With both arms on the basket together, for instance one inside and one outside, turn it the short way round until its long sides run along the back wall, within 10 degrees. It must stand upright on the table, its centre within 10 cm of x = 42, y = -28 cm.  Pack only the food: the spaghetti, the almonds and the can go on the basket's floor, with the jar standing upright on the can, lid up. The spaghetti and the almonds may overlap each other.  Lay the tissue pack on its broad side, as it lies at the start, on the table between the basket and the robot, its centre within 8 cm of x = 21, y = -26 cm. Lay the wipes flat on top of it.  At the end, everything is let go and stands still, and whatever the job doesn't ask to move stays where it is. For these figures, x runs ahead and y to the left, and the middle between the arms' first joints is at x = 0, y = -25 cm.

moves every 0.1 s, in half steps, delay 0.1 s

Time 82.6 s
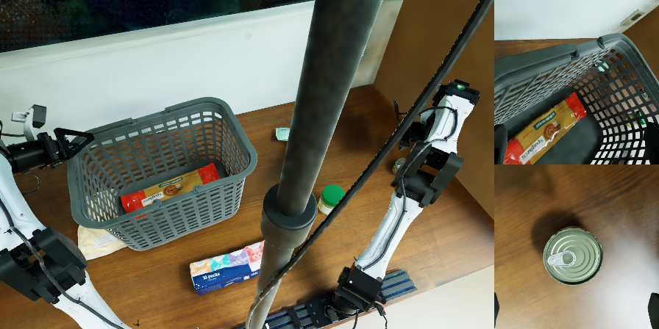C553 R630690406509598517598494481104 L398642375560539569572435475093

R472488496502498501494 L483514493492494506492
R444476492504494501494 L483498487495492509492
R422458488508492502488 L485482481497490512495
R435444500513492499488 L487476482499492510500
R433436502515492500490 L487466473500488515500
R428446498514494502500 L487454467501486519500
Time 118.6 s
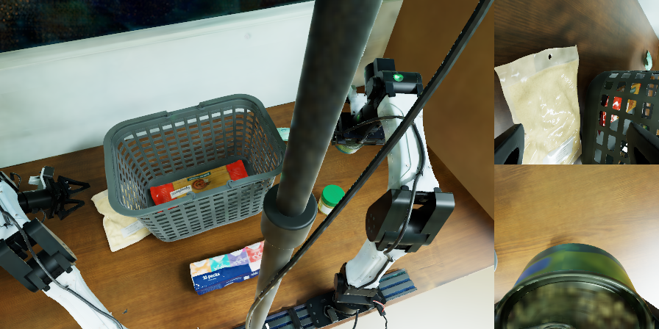C553 R556652384488594533599510507075 L378697371562557554550418528069

R397416483523502509500
R416432487519504505500
R429444486516506502500
R453458491512508501500
R450468494512508501500
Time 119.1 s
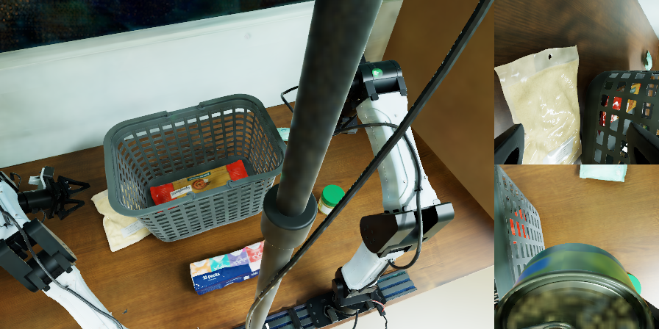C553 R535638381482588543598513515075 L378697371562557554550418528069

R441474496510506501500
R426474496510502501500
R444480499508504500500
R444492499506504500500
R438500499505504497500
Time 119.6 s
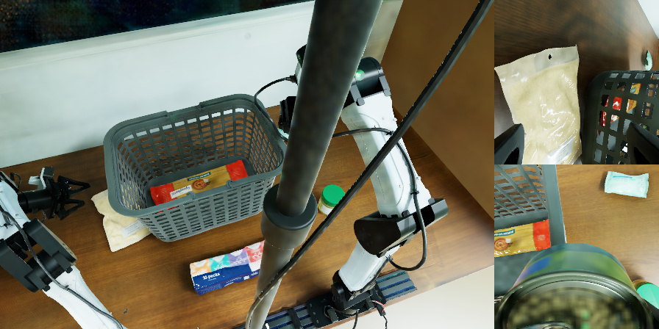C553 R522633379480586547597513519075 L378697371562557554550418528069

R422500496504500499500
R441500502
R444510501501502498500
R438516497499500498500
R425524493497496497500
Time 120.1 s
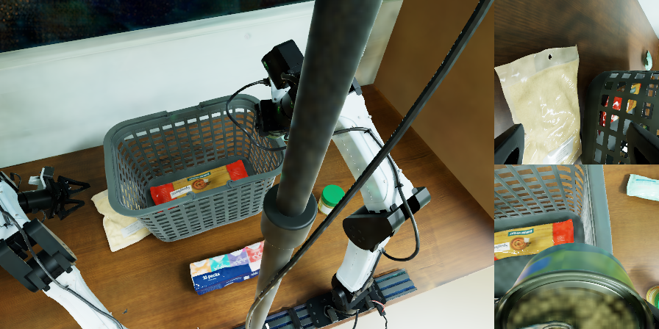C553 R507634377478586546596512525075 L378697371562557554550418528069

R441522496
R446532499495498495500
R446538499493496494500
R436550498491494493500
R448544500491496495500
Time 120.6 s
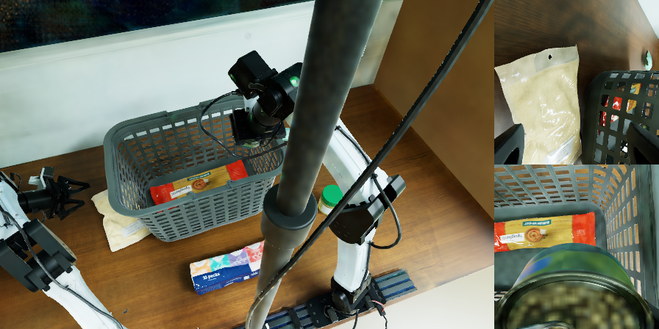C553 R494642376478589539595510531075 L378697371562557554550418528069

R453550503491496495500
R454556508488496497500
R446568505485492496500
R454564501485494496500
R461572505485494496500
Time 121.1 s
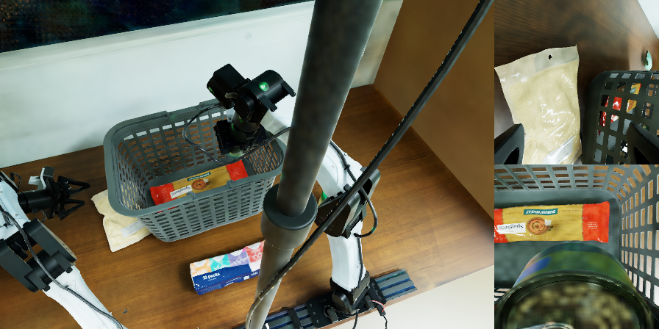C553 R487653377482593530594508533075 L378697371562557554550418528069

R469574508487494496500
R474590509483494493500
R481584507482496491500
R488590505484498491500
R493592504486498492500
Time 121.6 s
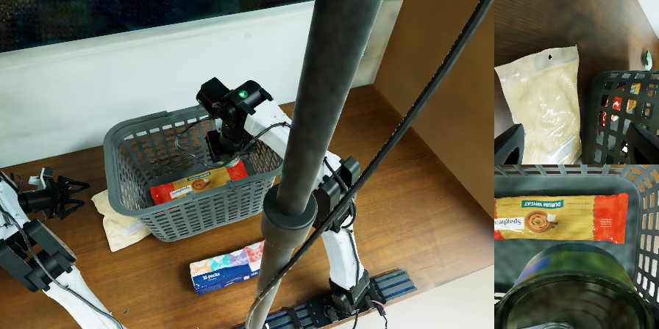C553 R482666379483596523593508535075 L378697371562557554550418528069

R499600504484500491500
R503582503486500492500
R508588500486500492500
R510594495488502490500
R513604489486502490500
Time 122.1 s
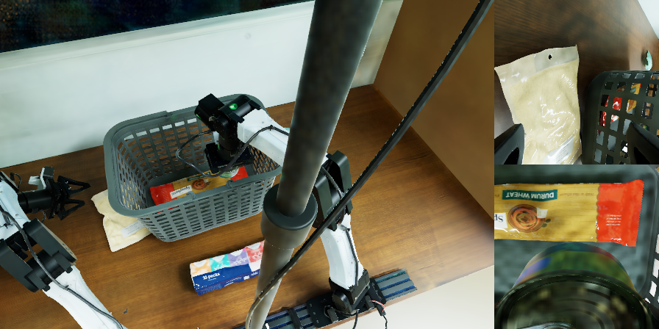C553 R481681380487598517594506534075 L378697371562557554550418528069

R514580487488502490500
R517580484486502490500
R520584483486502490500
R520580481486502490500
R523580479486502490500
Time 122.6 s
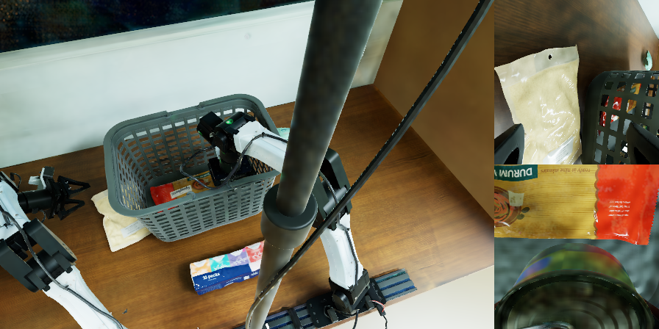C553 R483695377493599511594503534075 L378697371562557554550418528069

R521572479488502490500
R520564481488502490500
R520558483488502492500
R517554484490502493500
R516550486491502493500
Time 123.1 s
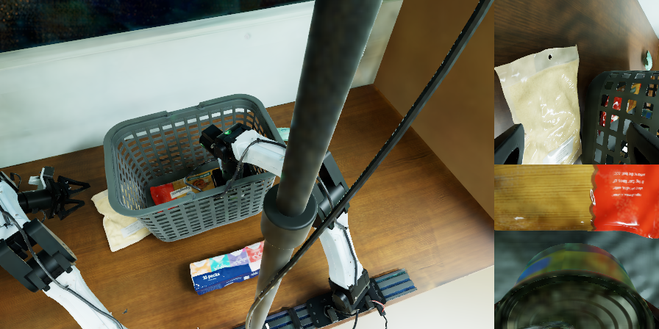C553 R485703375497600507594501534075 L378697371562557554550418528069

R516546486491502493500
R514542487493502494500
R514540487493502496500
R514540487493502496500
R515542485491502495500
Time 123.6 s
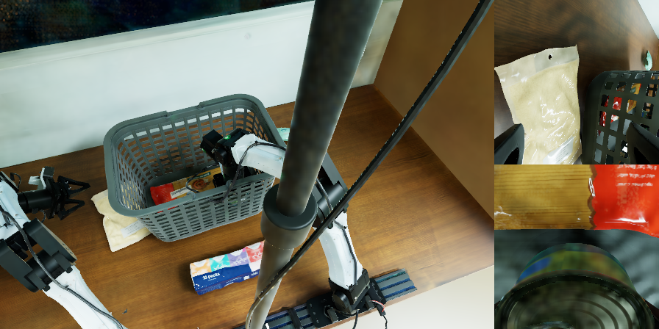C553 R486707374498600505594500534075 L378697371562557554550418528069

R514536487493502496500
R513532489493502496500
R511526491495502496500
R510524493495502496500
R510524493495502496500
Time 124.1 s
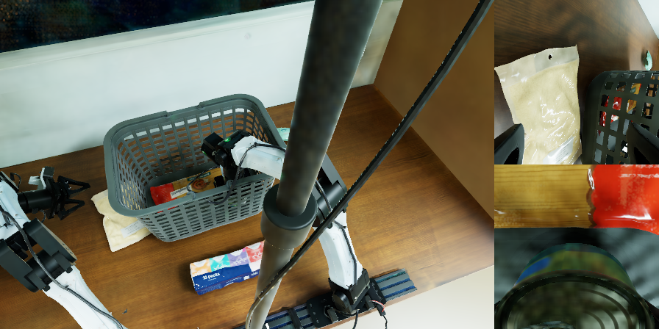C553 R487709374499600505594500534075 L378697371562557554550418528069

R510524493495502496500
R510520493495502496500
R507512496
R502504499
hold
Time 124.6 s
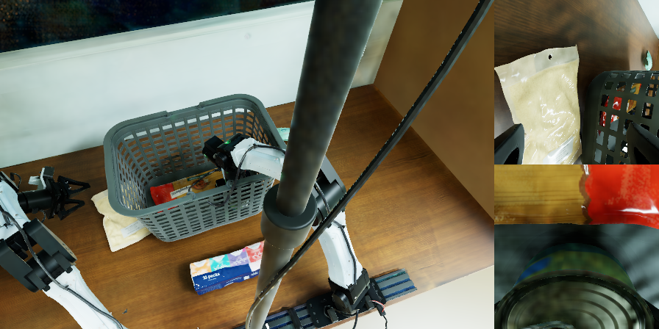C553 R488712373500600502594499533075 L378697371562557554550418528069

hold
R500500500500502500518
R500500500500500500518
R500500500500500500511
hold
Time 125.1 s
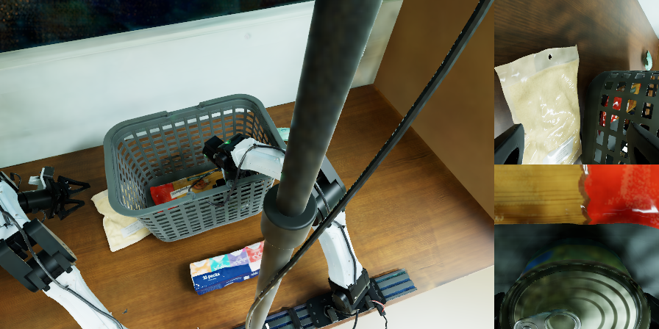C553 R488712373500600502594499533092 L378697371562557554550418528069

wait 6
R499468502
R499434504
R491390516507502504500
R479360531515502513500
R478346533522502517500
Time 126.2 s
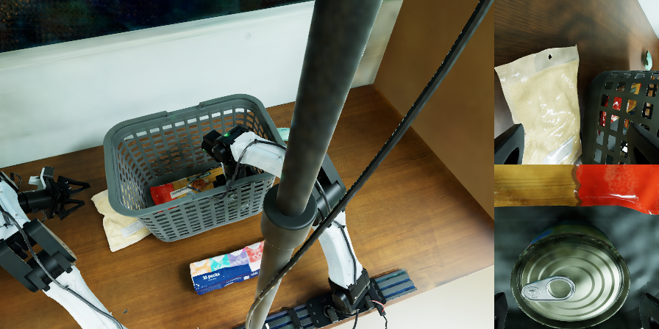C553 R488701373502600500594498533092 L378697371562557554550418528069

R478338533528502518500
R482332526532502520500
R485324523538504521500
R496322507542504520500
R503322490544504521500
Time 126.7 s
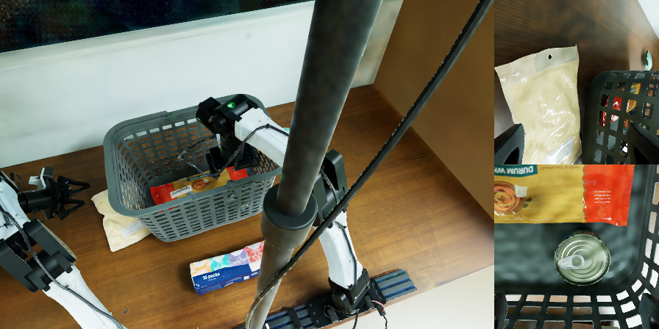C553 R485675378492599514595503531092 L378697371562557554550418528069

R515326471544502521500
R526328460546502521500
R559346461541504518500
R587360467537506515500
R602400477527506508500
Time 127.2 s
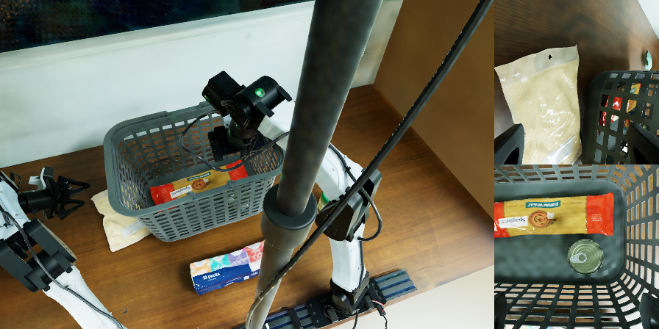C553 R490646371478591537594510531092 L378697371562557554550418528069

R606438487516504501500
R604466494511504497500
R570482495507498496500
R567482490505496497500
R572480489504494499500
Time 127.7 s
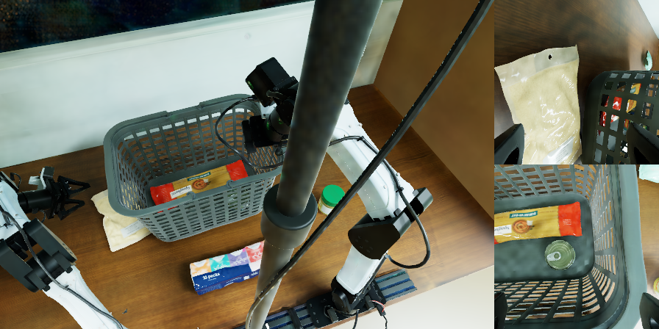C553 R507639371480588543596510526092 L378697371562557554550418528069

R588480490506496502500
R562480487506492502500
R560484486506490502500
R564492487502490501500
R580496490502492501500
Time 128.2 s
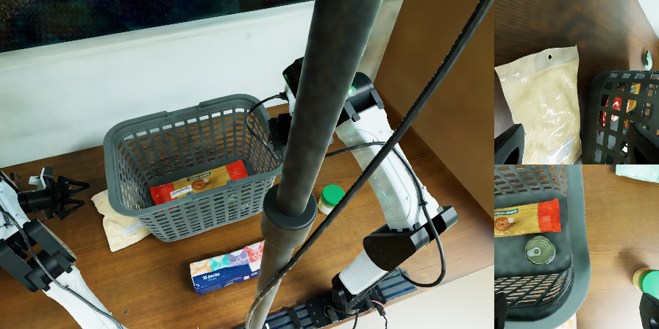C553 R524638372481588543597510522092 L378697371562557554550418528069

R554490486504490501500
R551496483502488501500
R558506485498490499500
R574516488497492497500
R549508487499490498500
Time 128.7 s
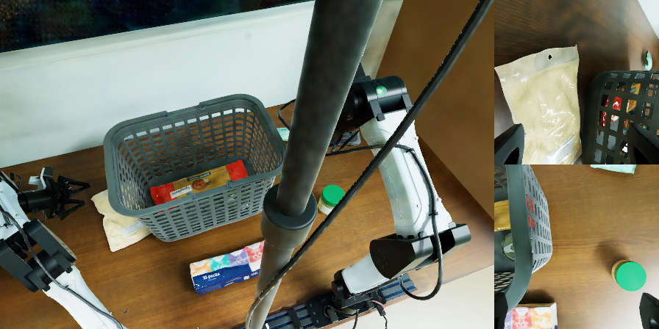C553 R539641372482589541598511519092 L378697371562557554550418528069

R540520484495488496500
R540534484489490495500
R552550486484494491500
R534532489490492493500
R526542491488492492500
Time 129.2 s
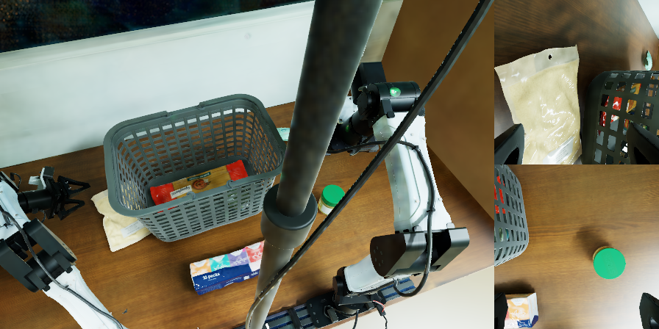C553 R550649372486593534598509517092 L378697371562557554550418528069

R523558494482492491500
R528576498476496489500
R522554502484496491500
R522556502482496489500
R525562501483496487500
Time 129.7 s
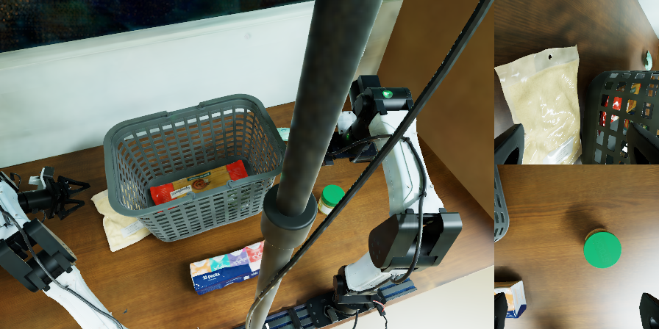C553 R553661371488597521598509516092 L378697371562557554550418528069

R529574502477498485500
R525558499481498486500
R523548500485498485500
R521540500489496487500
R521540500489496488500
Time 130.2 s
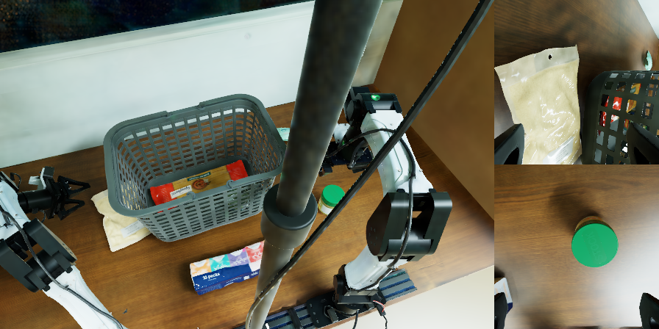C553 R556673372493599508599506515092 L378697371562557554550418528069

R519536499489496488500
R517528499491496489500
R515522500492496491500
R515518500494496492500
R515518500494496492500
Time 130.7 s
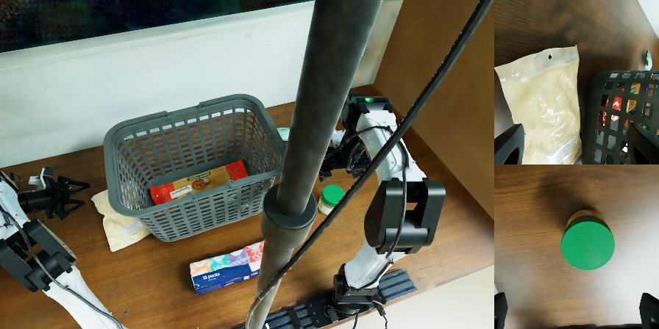C553 R558679372496600501599504514092 L378697371562557554550418528069

R515518498494496492500
R513518498494496492500
R513514499496496493500
R511508499498496493500
R509504498498496493500
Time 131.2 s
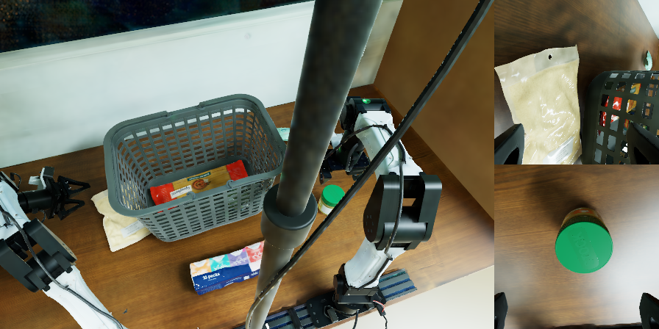C553 R559682372497600499599503514092 L378697371562557554550418528069

R509502498499496496500
R509502498499496496500
R507500498499496496500
R507500498499496496500
R504500499
hold
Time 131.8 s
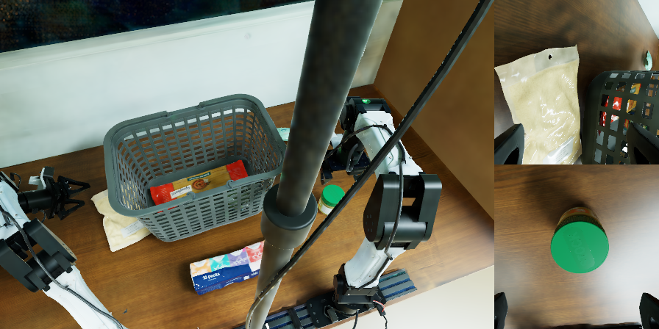C553 R560682372499600498599501515092 L378697371562557554550418528069

hold
hold
hold
R500530500500500500507
R500560500500500500507
R501578496
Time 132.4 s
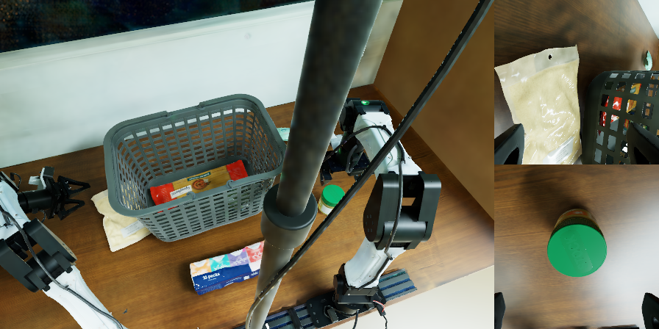C553 R560687373500600499599500516099 L378697371562557554550418528069

R501576496
R503566497
R503556497
R502546499
R502536501
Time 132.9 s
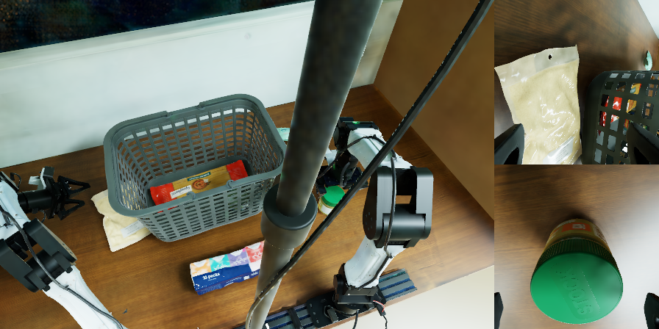C553 R560701372500600498599500516099 L378697371562557554550418528069

R502522501
R502518501
R501518502
R502520501
R502518499
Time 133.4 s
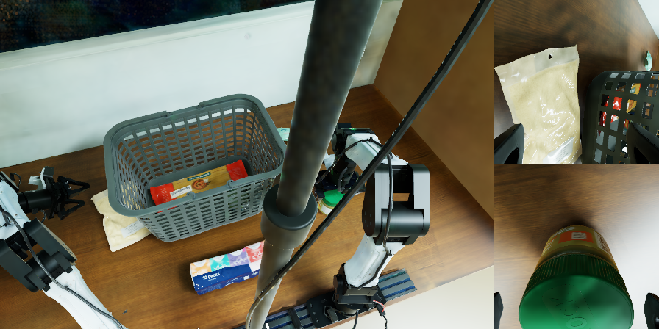C553 R560706372500600498599500516099 L378697371562557554550418528069

R504518501
R504518501
R502514501
R502508501
R501502502
